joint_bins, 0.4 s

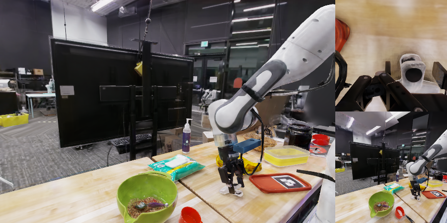R joints 5 -14 4 -159 5 124 3, 272 51 24, -37 -1 -93, -3 100 0, 63. Camera -16 611 419, 79 -59 -18, -59 -81 3

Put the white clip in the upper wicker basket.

128 129 128 129 128 126 128 66
